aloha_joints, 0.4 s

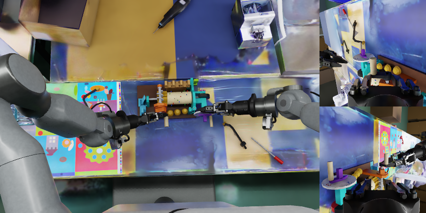R joints 20 24 -101 91 -56 30 33, 383 -139 160, 9 86 -50, -3 50 86, 29. L joints 145 70 -43 -106 11 21 -35, 376 9 116, 27 -76 -60, 1 62 -78, 48. Camera 136 23 1135, 26 -1 -96, -3 -100 0
[2.539, 1.218, -0.751, -1.842, 0.189, 0.368, -0.609, 0.54, 0.352, 0.421, -1.761, 1.580, -0.982, 0.526, 0.581, 0.33]

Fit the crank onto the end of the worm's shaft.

[2.543, 1.217, -0.761, -1.825, 0.182, 0.368, -0.606, 0.05, 0.352, 0.421, -1.761, 1.580, -0.982, 0.526, 0.581, 0.33]
